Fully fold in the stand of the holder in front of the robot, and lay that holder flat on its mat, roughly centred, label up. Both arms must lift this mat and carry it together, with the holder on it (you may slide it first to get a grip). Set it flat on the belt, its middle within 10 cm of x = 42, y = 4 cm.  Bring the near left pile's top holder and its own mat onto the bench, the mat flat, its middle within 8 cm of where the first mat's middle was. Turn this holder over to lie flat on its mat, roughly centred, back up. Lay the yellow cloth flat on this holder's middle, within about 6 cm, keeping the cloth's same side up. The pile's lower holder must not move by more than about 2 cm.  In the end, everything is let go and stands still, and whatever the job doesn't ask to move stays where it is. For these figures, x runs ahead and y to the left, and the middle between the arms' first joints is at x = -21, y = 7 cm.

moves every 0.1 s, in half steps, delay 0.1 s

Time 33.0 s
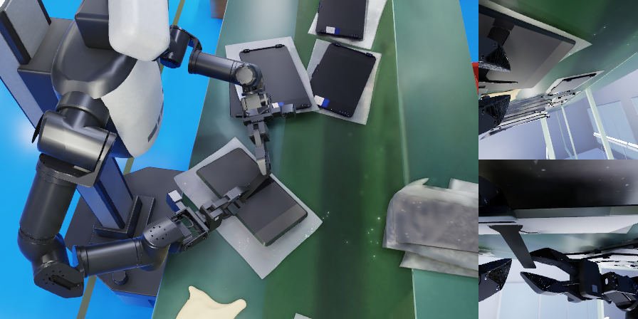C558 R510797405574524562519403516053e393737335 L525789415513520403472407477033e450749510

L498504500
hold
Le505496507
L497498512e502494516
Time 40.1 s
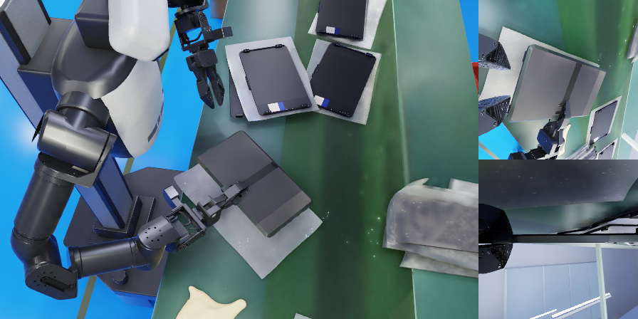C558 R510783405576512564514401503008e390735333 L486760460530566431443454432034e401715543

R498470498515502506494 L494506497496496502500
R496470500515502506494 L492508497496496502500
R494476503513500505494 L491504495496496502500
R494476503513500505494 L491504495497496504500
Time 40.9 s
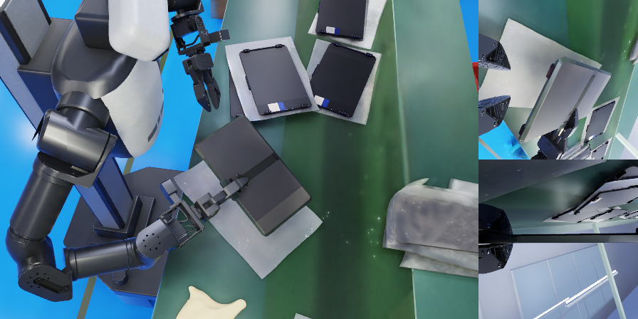C558 R509771404577505564523405480008e388733332 L484762459531563429448448432034e396714540

R496480502511500505494 L493504495496496502500
R496474500515500506494 L491506495495496505500
R494468503517500506494 L489508495495496505500
R494472501517500506494 L492508497497496504500
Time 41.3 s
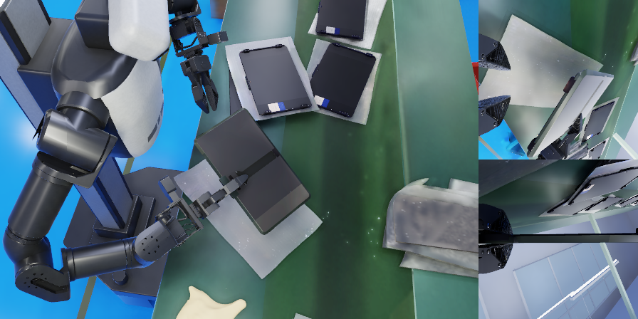C558 R509766404577502563526408471008e387732332 L482763458531562428451445432034e393714538

R494480503511500505494 L494506497
R496492502538500530494 L489508495495494505500
R498498502567500554494 L485514494493492507500e472484485
R498502502576498563494 L478516488491492509500e470482485
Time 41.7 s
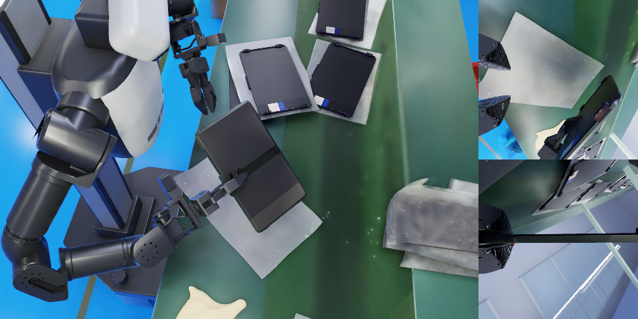C558 R509763403578500563544428446008e387731332 L480765457532560427454442433034e390712536

R497502504578498563494 L477516491491492509500
R497500506578498561494e490504513 L477516491491492509500
R495502507576498561494e486502514 L479516490491492509500
R495498507578500563494 L480516488491490509500
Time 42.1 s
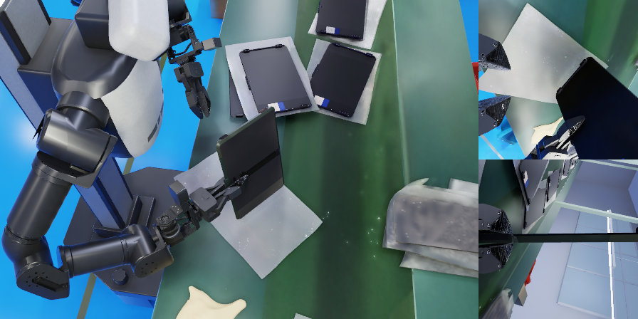C558 R509764403578501563563494423008e386732333 L476768455532558425461436434034e384710533

R495494509578500561494 L481516490491490509500
R495492509578498561494 L479516490491492507500e478480488
R495492507578498561494 L479516490491492507500e481478492
R497490504578498559494e492496501 L475516489491492509500
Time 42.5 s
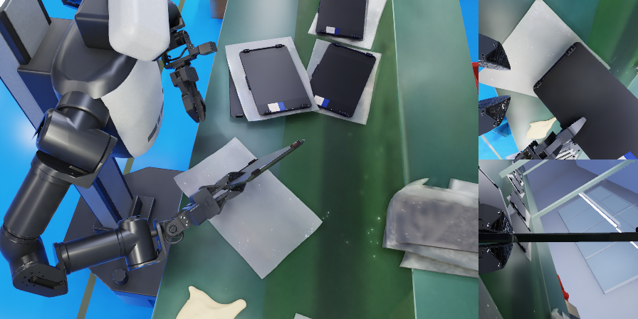C558 R508765404578502563548564440008e384730332 L472771453534554423467430436034e380707529

R498490502578500559494e495502507 L477516491491492509500
R500500498549502536494 L479516490491492509500
R499516494518500516494 L479518490491490509500
R496528497509500511494 L478518488489490509500e489482495
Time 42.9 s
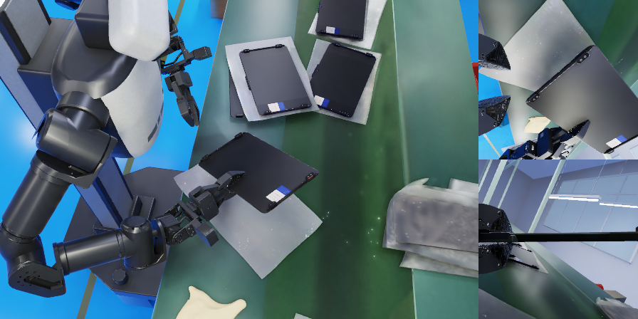C558 R508766404577502564524592468008e384730333 L468773451535551422474425439034e377704527

R498526496509500509494 L476518489489490511500e492480503
R496524498509500509494 L473520489491492511500
R498516500505500505494 L483514492495494507500
R498516500507500507494 L485512492493494507500
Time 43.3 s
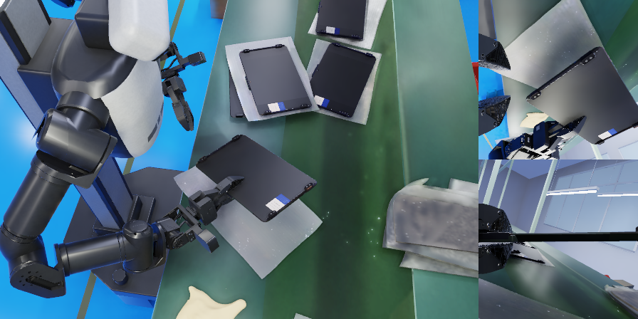C558 R507772403577505564517595472008e384731333 L464776449536549421482420442034e375701526

R498522498509500509494 L483514492491492507500e496490500
R496528497509502511494 L477520491491492509500e496486502
R496526498509502511494 L473520489491492511500
R496526500509500511494 L476518489491492509500
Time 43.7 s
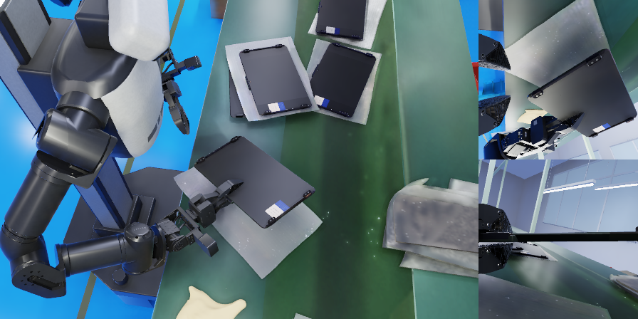C558 R506777403577507563509597478008e385732333 L461779447538546420488416447034e374700525

R498518498505500505494 L485512494495494507500
R500518498505500505494 L485514494495494507500e500492504
R498522498509500509494 L481516492491492507500e501492506
R496526498509500511494e502510514 L473520489491492511500
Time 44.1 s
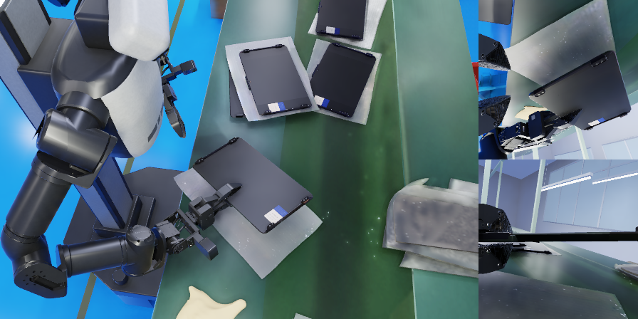C558 R505782403576510564502598483008e386733334 L458781446540543419494413451034e373699523

R498526498509502511494e500510514 L475518489491492511500
R499526494509502509494 L479516490491490509500
R500520496505500507494 L483516494493492507500
R498518500503500506494 L485514494495494507500e505498509
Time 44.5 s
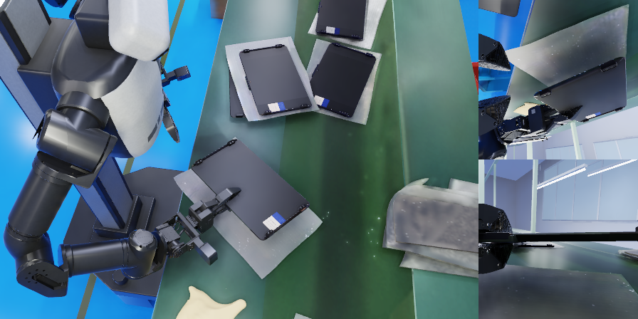C558 R504787402576512564495599487008e386734335 L453784444542540419501410456034e372698522

R498522500501500506494 L487512493495494507500e508498515
R496526498499500506494 L481514492493494507500
R498522498501500506494 L483514492495494507500
R500520500501500506494 L485514494495494507500
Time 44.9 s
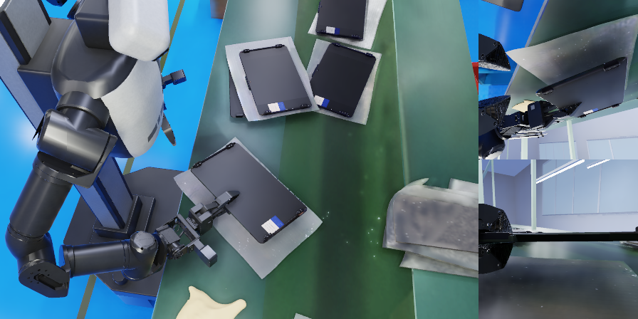C558 R503792402575516564490599487008e387734335 L451786442544538419506409460034e372698523

R500520500 L489510495495496505500e505502507
R500516500500500504494 L492510497497496504500e507502511
R498514500 L491508495497498504500
R500510500500500504494 L491508495497496504500
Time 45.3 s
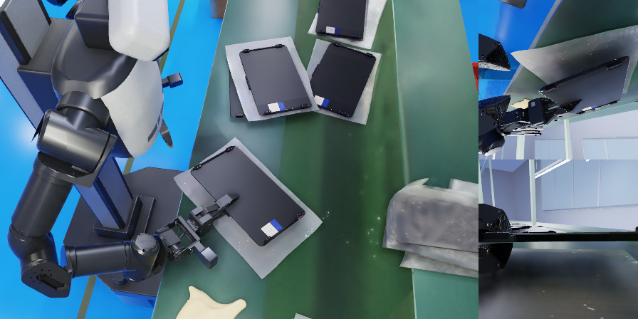C558 R503796402574519564486598486008e388735336 L449788441545537419510408463034e373699523

R500510500 L494508497
R500508502500500502494 L494508497498496502500
R500506502 L496506498e505502509
R500506502 L496506498496498502500e507502511
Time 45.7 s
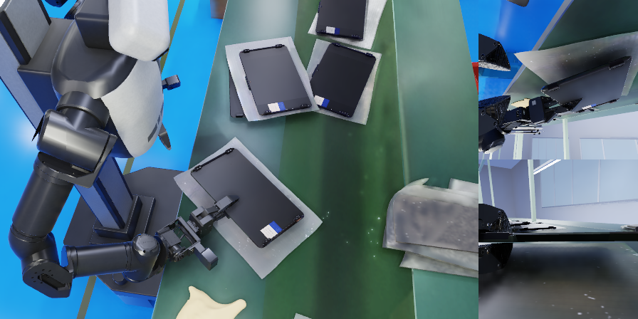C558 R503798402574522564484598486008e389735336 L448788441546536419511407465034e372699523

R500506500 L492508497497498504500
R500506502 L494508497497496504500
R500506502 L493506495
R500506502500500500494 L494508497498496504500
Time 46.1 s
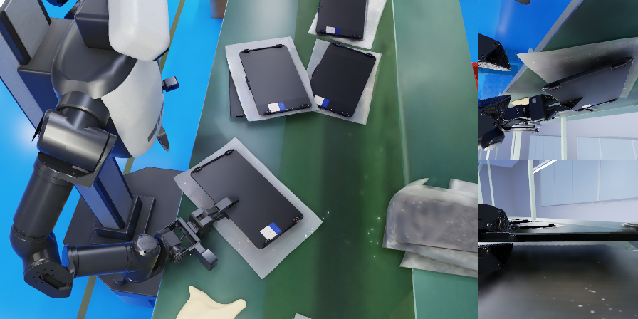C558 R502800401574522564484598486008e389736336 L446790440546535419513407467034e373699524

R502506502 L496508497497496504500e505504505
R502506502 L496508497e507504509
R502506502 L492508497498498502500
R500506502 L492506497496498502500
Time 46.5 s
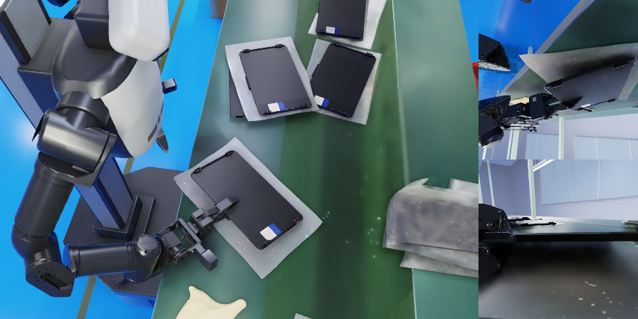C558 R502802401574523564483597485008e390736337 L445790440547535419515406469034e373700524

R500506502500500500494 L494508497497498504500
R500504500 L498506498
hold
hold
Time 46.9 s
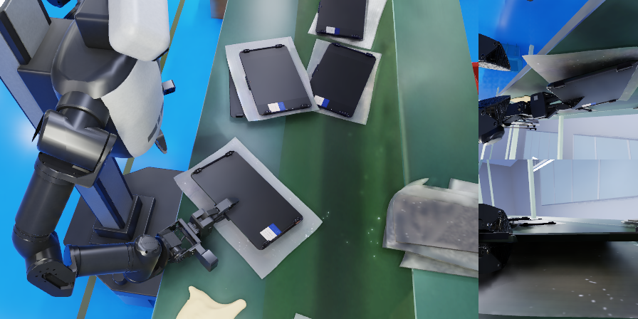C558 R503802402574523564483597485008e390737337 L444791439547534419517406471034e373700524

hold
hold
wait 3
R500506500491500511515
R500512502485500522515
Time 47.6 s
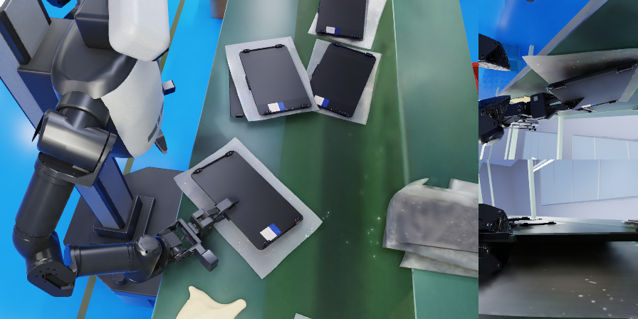C558 R503804402573527563480596483010e390736337 L444791439547534419517406471034e373700523

R500504502481500524525
R504494503481500522518
R504490503481500522525
R504488503481500522518
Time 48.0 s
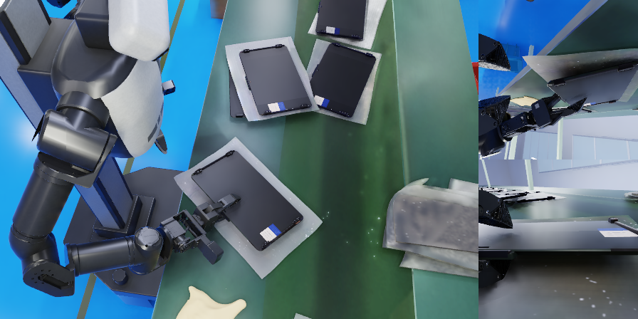C558 R503805402565549557462587469037e389736336 L444791439547534419518406471034e373700523

R509488505480500520526
R513488507480500520518
R513490510483500522526
R513494510483500522518 Le505500509
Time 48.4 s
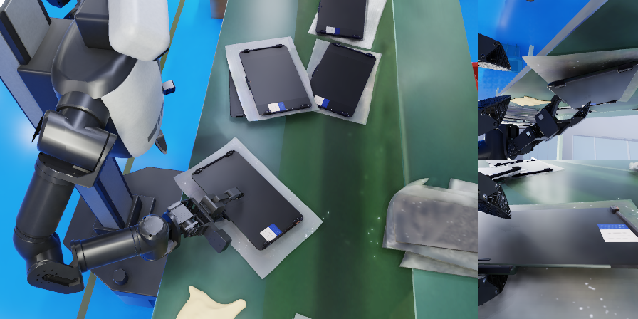C558 R504805402555568548448573456065e393738337 L444791439547534419518406471034e373700524

R509498507480500520515 Le505500511
R504502503481500522508
R494498497490498513500
R489492489
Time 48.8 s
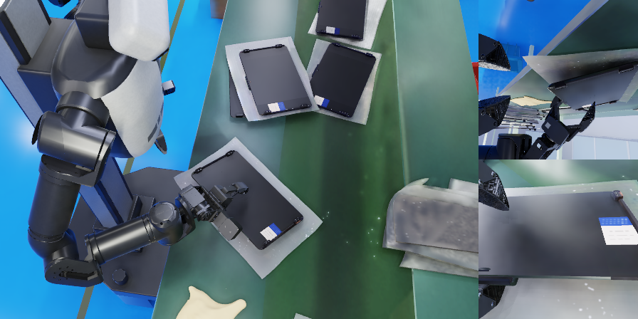C558 R504806403544581539438559448080e397741339 L444791439547534419518406471034e374700524

R482498484e479492496
R480500484e476490499
R480498484
R478496483
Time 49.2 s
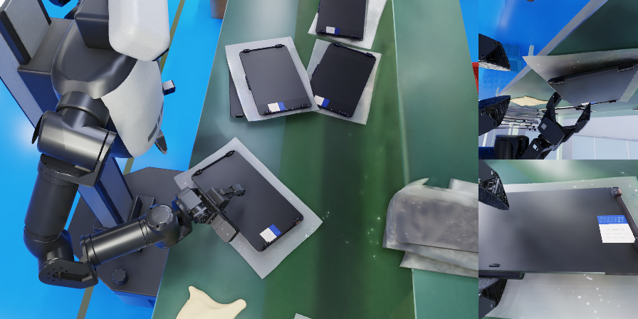C558 R500806399544581539438559448080e395739338 L444791439547534419518406471034e374700525

R478496483
R478498483
R478498485
R478494485
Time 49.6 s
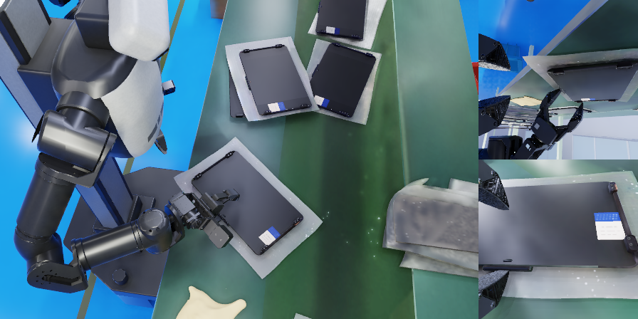C558 R496806396544581539439559448080e391735335 L444791439547534419518406471034e374700525

R476492483
R476490481
R480492484
R478490488500504498500
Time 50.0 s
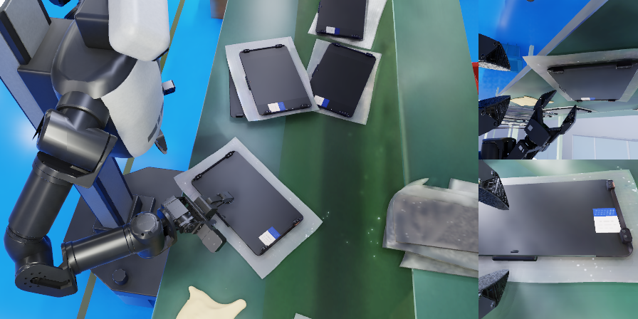C558 R492804392544581539438559448080e386731332 L444791439547534419518406471034e374700525

R475488491502506496500
R471486493503506496500
R471488491503506496500
R471486491502506496500
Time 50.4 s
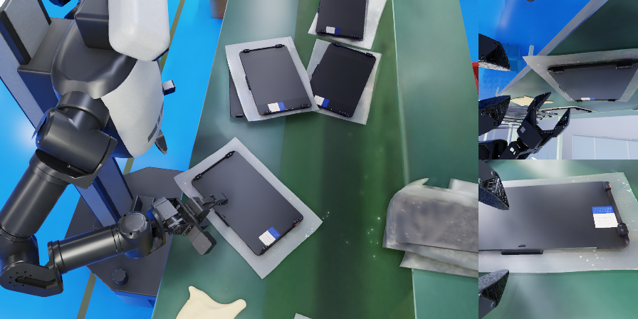C558 R487801391549578539439562451080e380727332 L444791439547534419518406471034e374700525

R471488491502504496500
R475488493503504496500
R475490491503506496500
R473488493503508494500
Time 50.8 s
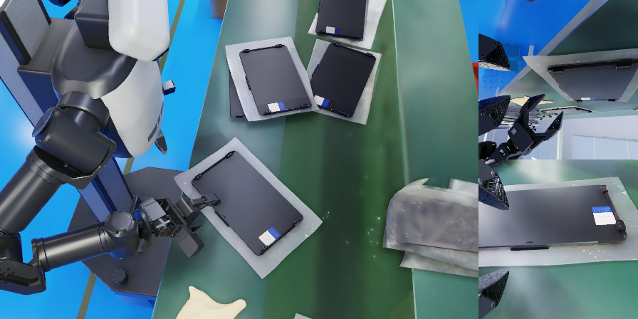C558 R483799389553576539440566455080e373721332 L444791439547534419518406471034e374700525

R469488496503508494500
R467490496503508494500
R469488494503508494500
R469488494503508496500
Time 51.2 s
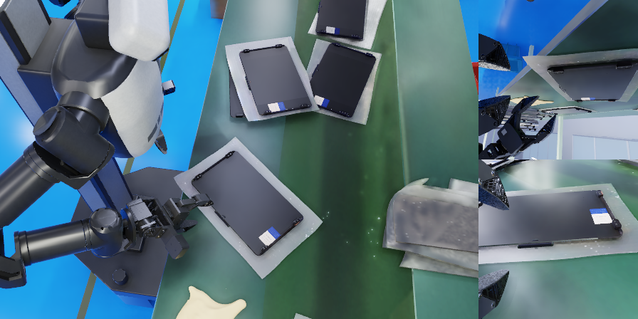C558 R478796388559571537441570459080e366714334 L444791439547534419518406471034e374700525

R471488493503506496500
R479492496502504496500
R477496495502506496495e474476521
R473494495503506494495
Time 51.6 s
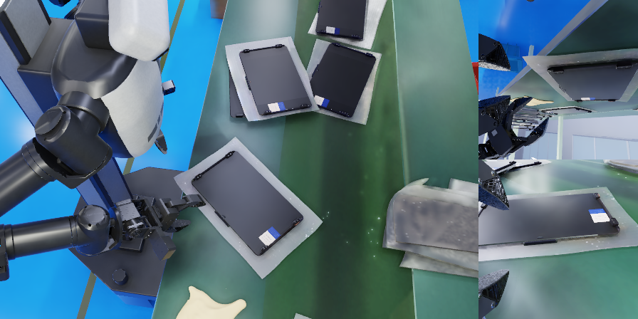C558 R473794387564568536443573463080e360708337 L444791439547534419518406471034e374700525

R467496494503506496500
R467496492502508496500
R469494492503508496500
R467494496503506496500
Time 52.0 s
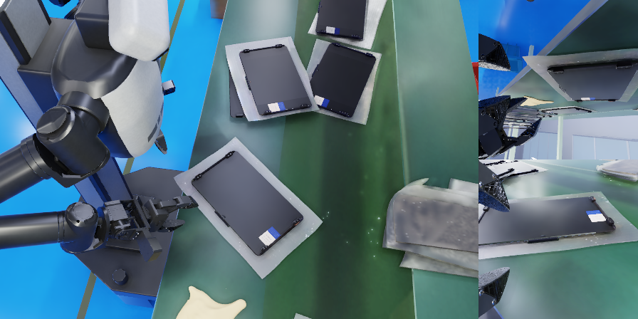C558 R468792386568564535444576467076e355702341 L444791439547534419518406471034e374700525

R469496492502506496500
R471498493502506496500
R471500493502506496488
R469502494504506498488
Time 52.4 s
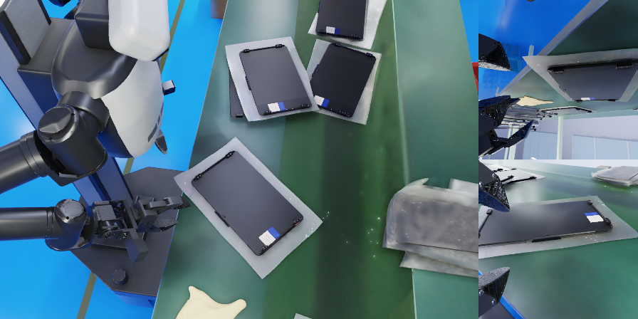C558 R462791385573560533447580471071e352695344 L444791439547534419518406471034e374700525

R465504494504506498491
R467504492502506496500
R467504492502506496500
R467502494502506498500
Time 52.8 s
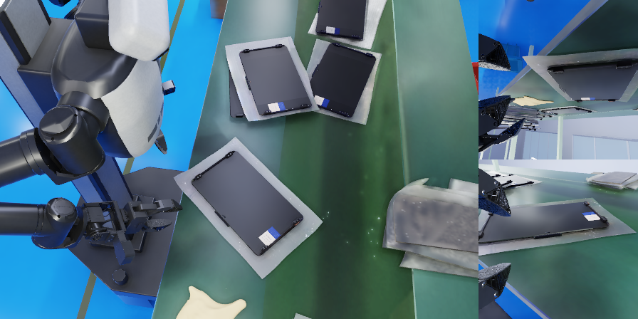C558 R457791384576557531449582474065e350692347 L444791439547534419518406471034e374700525

R465504494502506498500
R469502494503504496500
R469504494504504498488
R469504492502506498488e489484525
